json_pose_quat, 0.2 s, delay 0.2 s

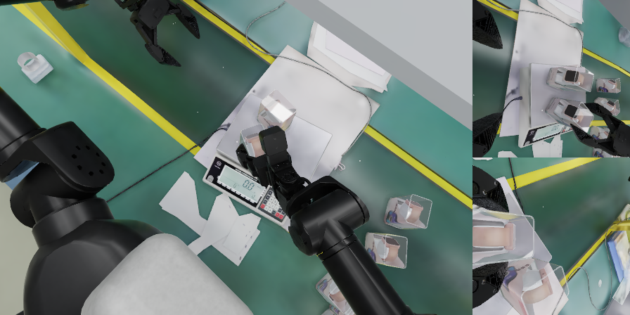R 363 209 214, 12 69 -71, 98 -18 0, 66. L 327 484 288, 36 -61 -71, -86 -50 0, 89. Camera 205 40 1008, 11 19 -98, 86 -50 0
{"right": {"position": [0.363, 0.209, 0.214], "rotation": [0.246, -0.709, -0.593, -0.292], "gripper": 0.066}, "left": {"position": [0.327, 0.484, 0.288], "rotation": [0.189, 0.801, -0.461, 0.333], "gripper": 0.089}}

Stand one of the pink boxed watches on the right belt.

{"right": {"position": [0.362, 0.211, 0.245], "rotation": [0.247, -0.708, -0.594, -0.292], "gripper": 0.040}, "left": {"rotation": [0.189, 0.801, -0.462, 0.332], "gripper": 0.088}}
